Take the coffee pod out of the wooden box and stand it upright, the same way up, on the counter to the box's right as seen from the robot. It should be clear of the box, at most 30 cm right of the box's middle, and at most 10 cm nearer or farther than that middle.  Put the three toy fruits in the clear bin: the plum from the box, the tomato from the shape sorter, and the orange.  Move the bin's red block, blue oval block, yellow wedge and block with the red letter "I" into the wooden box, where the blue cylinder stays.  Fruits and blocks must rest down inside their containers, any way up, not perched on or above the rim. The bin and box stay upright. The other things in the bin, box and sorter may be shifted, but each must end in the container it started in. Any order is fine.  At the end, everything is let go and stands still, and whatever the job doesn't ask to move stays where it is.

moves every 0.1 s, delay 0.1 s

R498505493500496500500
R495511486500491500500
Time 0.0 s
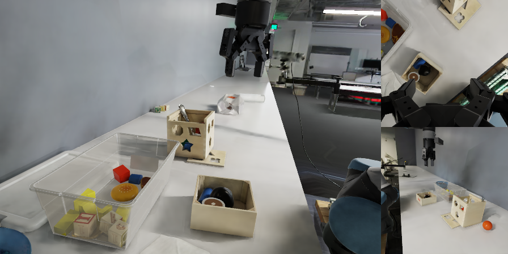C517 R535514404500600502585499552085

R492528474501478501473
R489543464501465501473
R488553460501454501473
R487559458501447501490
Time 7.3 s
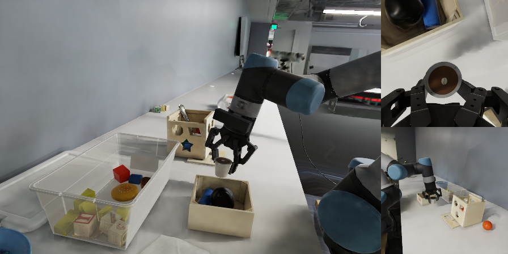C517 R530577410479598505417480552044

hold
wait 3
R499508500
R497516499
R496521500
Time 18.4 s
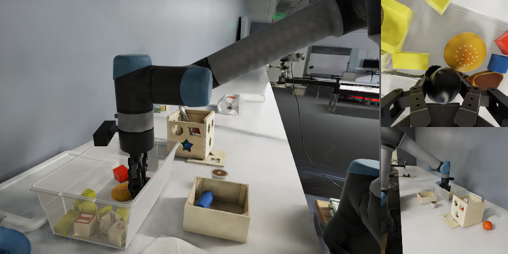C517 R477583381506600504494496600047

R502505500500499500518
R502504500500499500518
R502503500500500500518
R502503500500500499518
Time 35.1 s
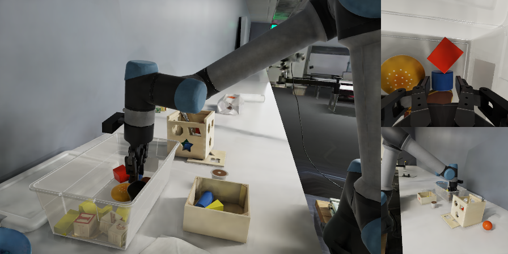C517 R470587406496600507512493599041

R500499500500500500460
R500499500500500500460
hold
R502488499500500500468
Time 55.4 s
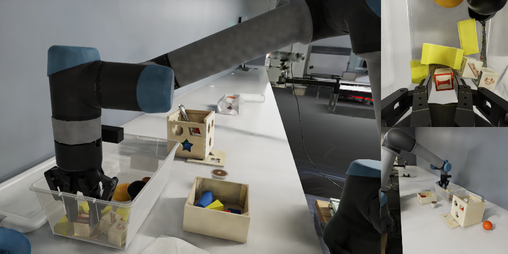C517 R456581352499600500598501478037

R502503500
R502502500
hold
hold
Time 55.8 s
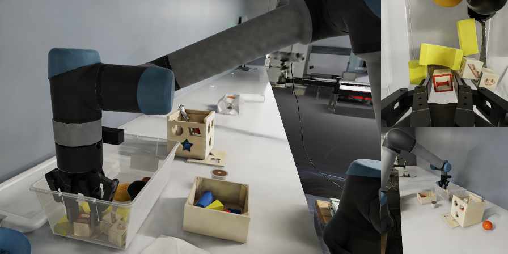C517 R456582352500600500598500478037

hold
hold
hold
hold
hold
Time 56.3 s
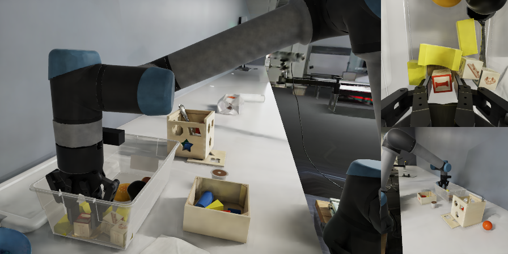C517 R456582352500600500598500478037

hold
R499498500500500500464
R499498500500500500464
R499498500500500500464
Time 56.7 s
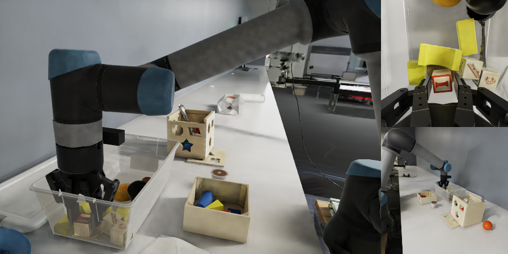C517 R456582352500600500598500478037

R499498500
R498490501500500500472
R497481501500500500472
R495463503500500500472
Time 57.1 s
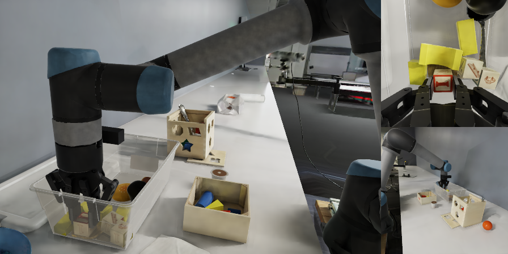C517 R456581352500600500598500478029

R493448504
R507439510
R522435516500501499490
R545438525501501498490
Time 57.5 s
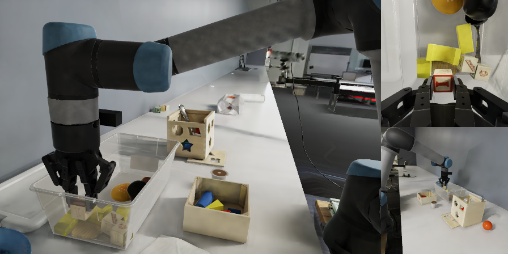C517 R455571353501600500598499478029

R564443531502501497490
R579451536503502496490
R589459539503502496490
R595467540503502495490
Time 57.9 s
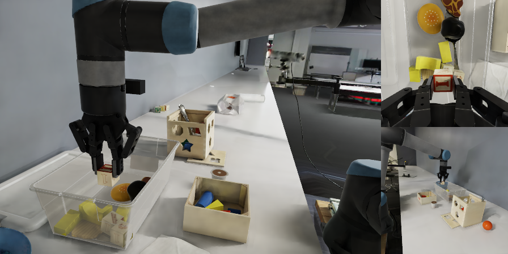C517 R468557360503600502597498477029

R599474541504502495490
R602483541504503494490
R603490540504503494490
R603503539504503494490
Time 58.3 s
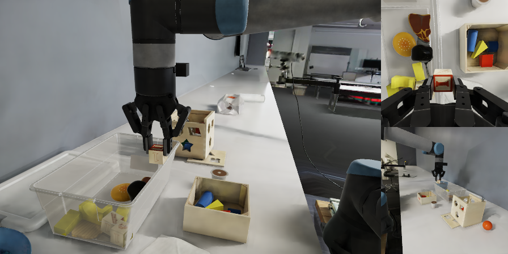C517 R491549369507600504597494475029

R602515538503502494490
R590532532503502495490
R579546526503502496490
R557549518502501497490
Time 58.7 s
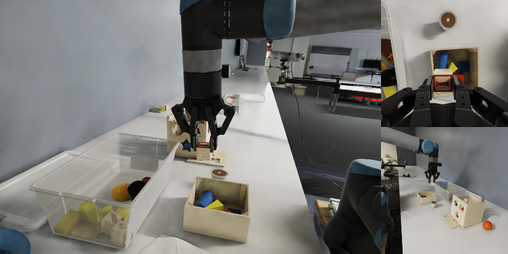C517 R515551378512599507596491473029

R539548511
R524535506
R513523503
R507513502
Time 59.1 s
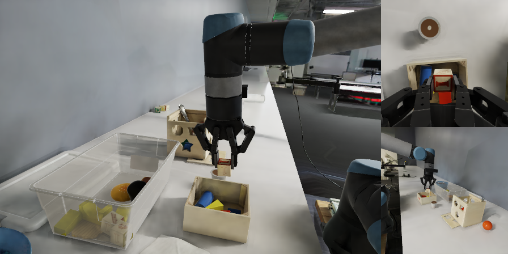C517 R526562382513599508596489472029

R504507501
R502504501
R502503500
R501502500
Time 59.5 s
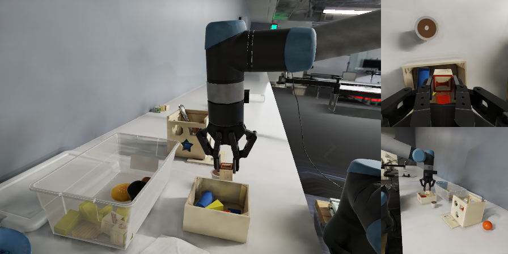C517 R527564382514599508595489472029

hold
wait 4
R501510500
R501520499
R503535499
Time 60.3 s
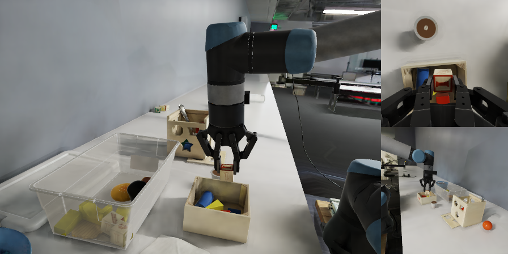C517 R527565382514599508595489472029

R504546498
R505546498
R505542498
R504532499
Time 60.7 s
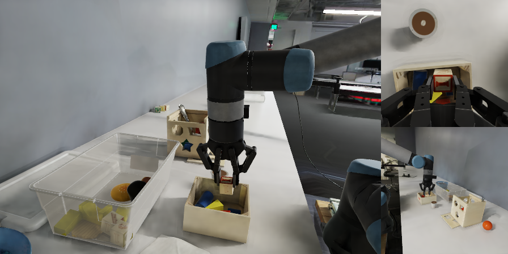C517 R528574382513599509596489472029

R503524499
R502517499
R501512499
R501508500
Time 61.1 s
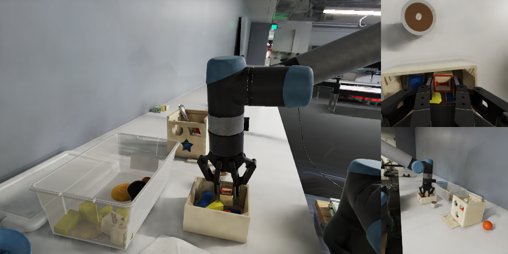C517 R529580381513599509596489472029

R501505500
R500503500
R500502500
hold
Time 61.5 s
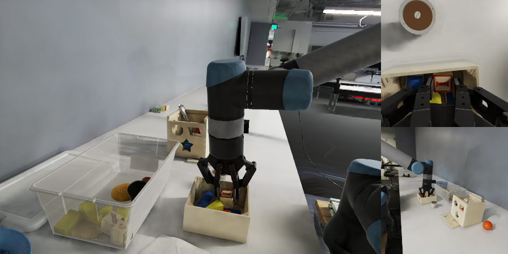C517 R529582381514599508596489472029

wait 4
R501500501
R501499503
R502499505
R503499507
R503499509
R504499509
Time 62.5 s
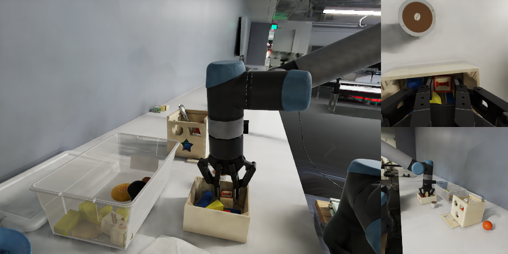C517 R529582382514599508595489472029

R504499509
R504499508
R503499507
R502499505
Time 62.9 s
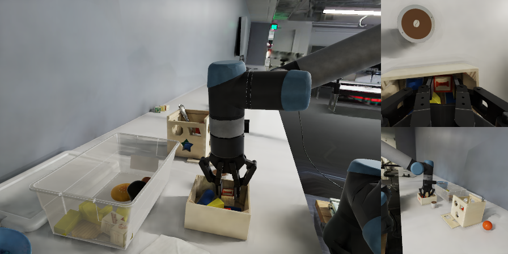C517 R530582384514599508595489472029

R501499502
R500499499
hold
hold
R499500499500501500514
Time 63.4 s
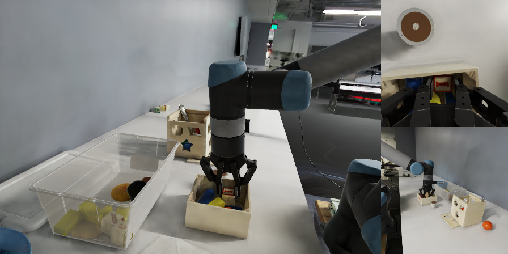C517 R531582385514599508595489472029

R499500499500501500510
R499500500500501500510
R499500500500500500510
R499500500500500500508
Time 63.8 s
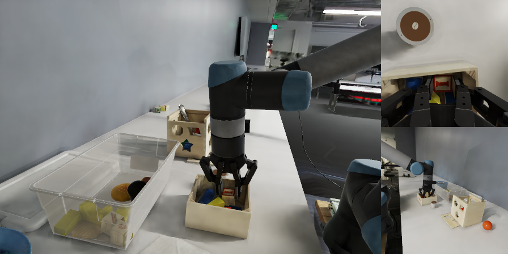C517 R531582385514599508595489472035

hold
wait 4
R499491500
R498481501
R496460501
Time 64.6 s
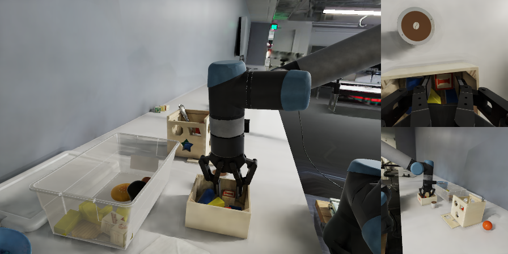C517 R530582385514599508595489472039

R495441502
R489431516503505499500
R484425530506509498500
R477432551510516497513
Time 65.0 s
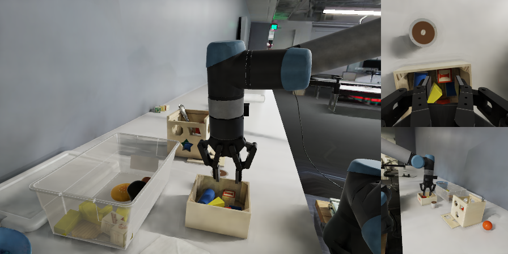C517 R528570386514599509595489471039

R473439568513522496513
R469450581515527494513
R468458589518531493513
R467465595519534492500
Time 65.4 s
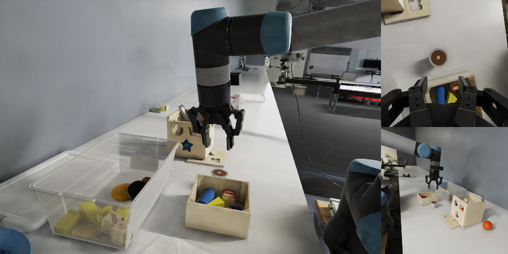C517 R522555400519597515589489455051

R466471598521536492500
R466475600521537492500
R466479601521537492500
R467482601520536492500
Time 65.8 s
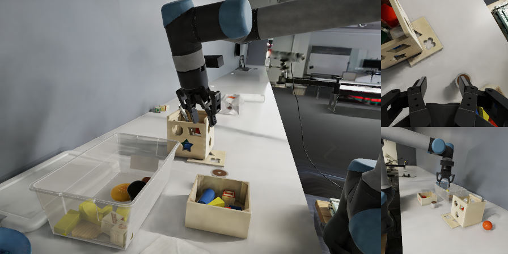C517 R514547423531592524571494430052

R467485602520534492500
R470489597517529493500
R473492592515525494500
R479497576511518496500
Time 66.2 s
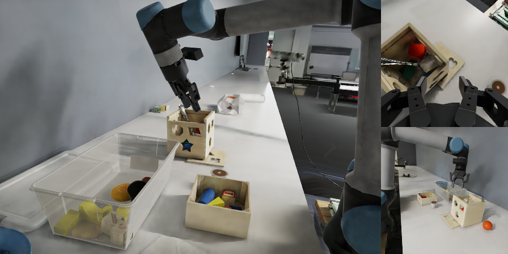C517 R506543447544585527549503413052

R485500561508513497500
R491502541504508498500
R496502525502505499500
R499502514501503499500
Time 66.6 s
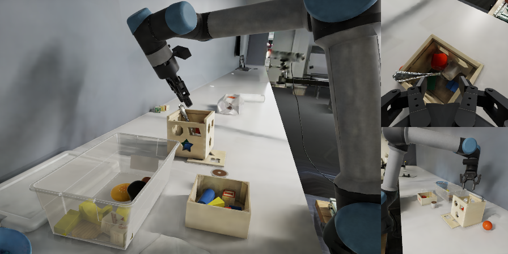C517 R501543462550582528538508408052

R500501507
R501501504
R501501502
hold
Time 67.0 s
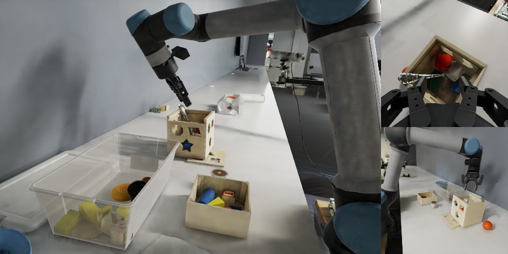C517 R501543465551582527536509407052

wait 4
R507508502500499502500
R515516504500498503500
R524532510500498504500
R532546515500498503500
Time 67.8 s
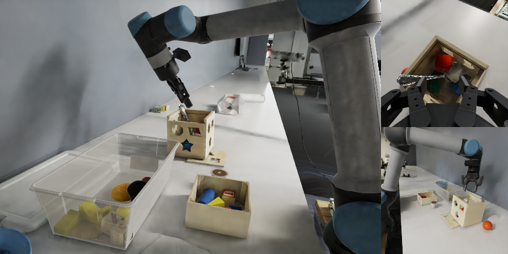C517 R502545466550582527536509407052

R535554518
R537559519
R532552517
R528543514
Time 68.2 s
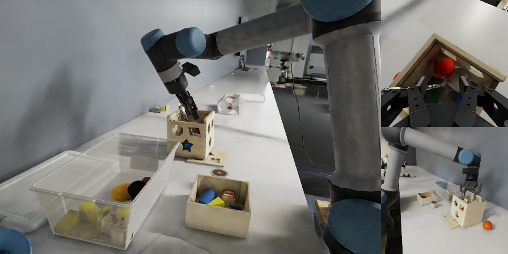C517 R510557470548583528537509408052

R521531510
R515522507
R510514504
R507509503
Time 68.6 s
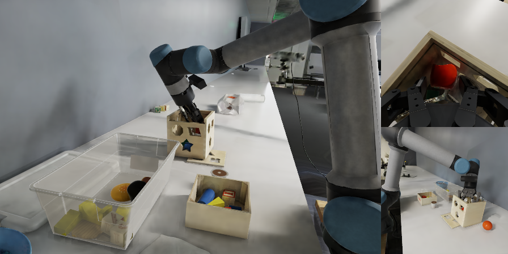C517 R515566473548583528537510408052

R504505502
R503503501
R502501500
hold
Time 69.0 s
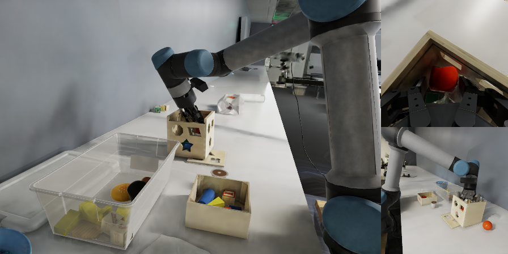C517 R517568474548583528537510408052

hold
hold
hold
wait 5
R499500500500501500460
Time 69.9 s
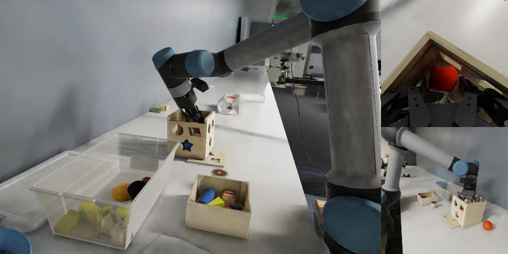C517 R517568473548583528537510408052

R499500500500501500460
R499500500500501500460
R499500500
R499500500500500500462
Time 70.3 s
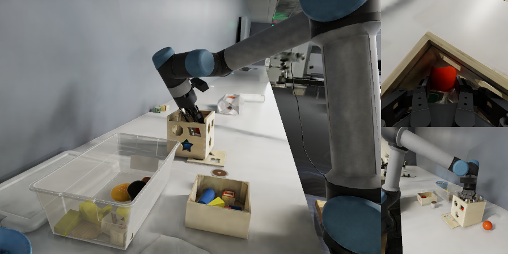C517 R517568473548583528537510408038

R499500500500500500463
R500501500500500500463
R500501500
R499490499
R497480498
R495455495
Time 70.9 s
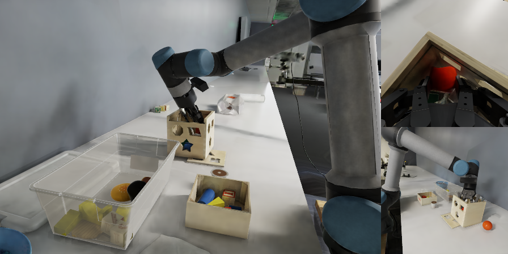C517 R517567473548583528536510407038

R492434493
R481425478498498503490
R471423464496497506490
R457437444493495511490
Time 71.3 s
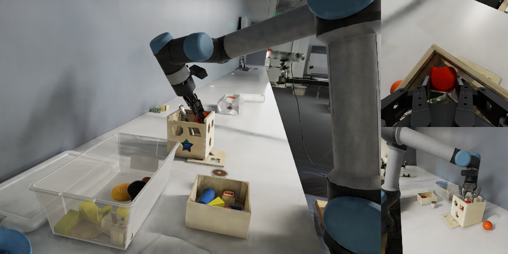C517 R514555471548583527537509407038

R446451429490493514490
R438467417488492518490
R434478410486491520490
R431488407484490522490
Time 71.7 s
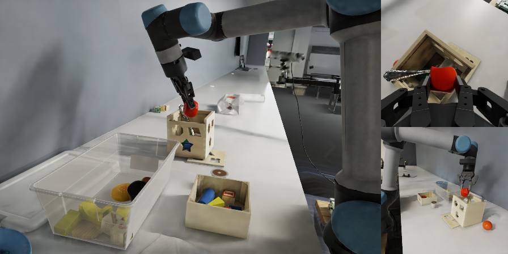C517 R502543456538590523540506409038

R430494405483490523490
R430500405483490523490
R430504404484490522490
R433508408486491519490
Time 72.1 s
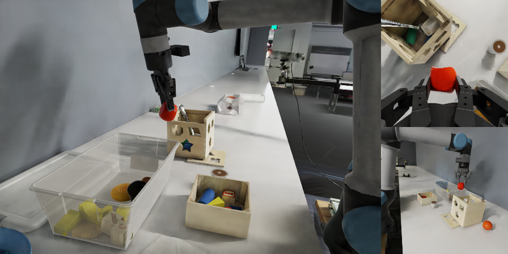C517 R485542434519597512547502412038

R436511412488492517490
R448514428491494513490
R459516442493495509490
R473513462495497505490
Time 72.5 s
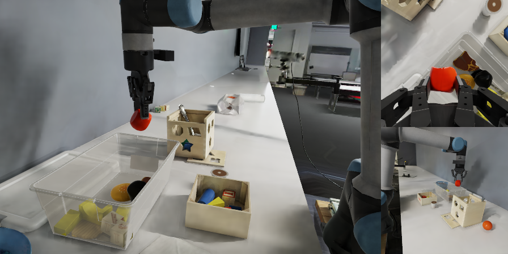C517 R470544414504600503552501415038

R484509476497498503490
R492506487
R497503494
R499502497
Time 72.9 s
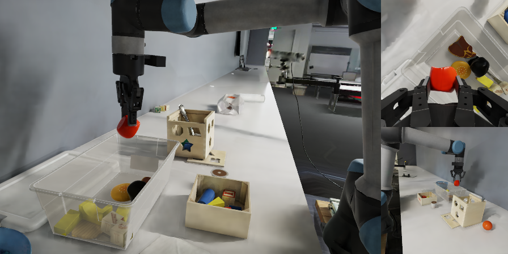C517 R465547407500600500554500416038

R500502499
hold
hold
hold
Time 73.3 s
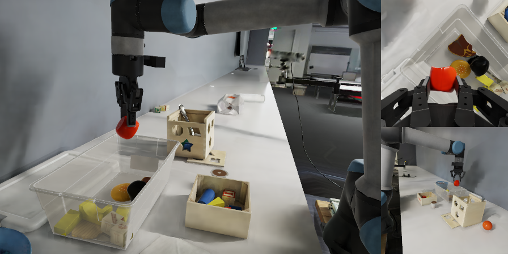C517 R464547406500600500554500416038

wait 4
R502510499
R503521498
R503541498
R502557498
R501567498
R501572499
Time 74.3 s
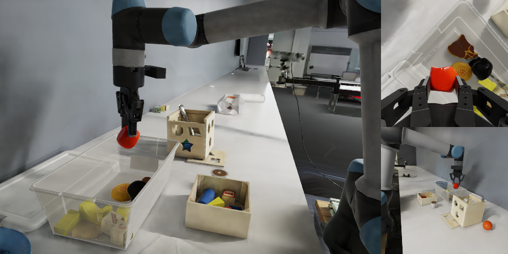C517 R465555406500600500554500416038

R501564499
R501554499
R501540499
R500530500
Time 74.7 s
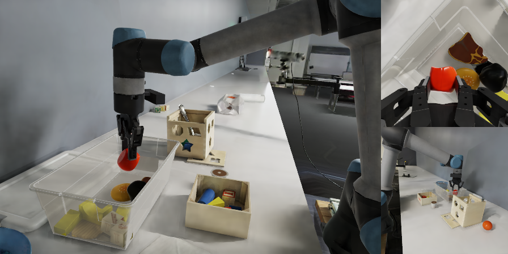C517 R465571406500600500554500416038

R500520500
R500514500
R500509500
R500505500
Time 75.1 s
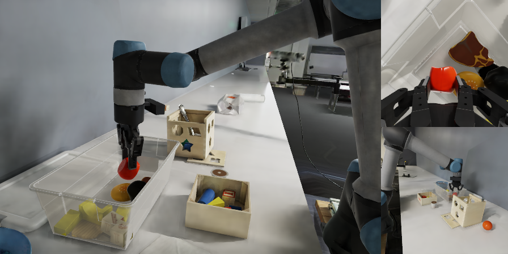C517 R465576406500600500554500416038

R500503500500500500518
R500502500500500500518
R500502500500500500518
R500501500500500500518
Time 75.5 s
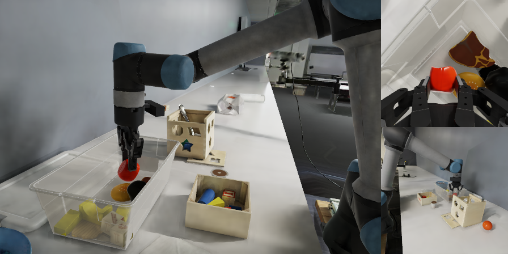C517 R465577406500600500554500416039

R500501500500500500516
hold
hold
hold
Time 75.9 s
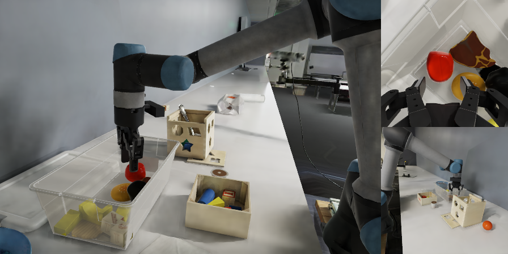C517 R465578406500600500554500416056

hold
R500489500
R500479500
R502454505500498500500
R503431511500496500500
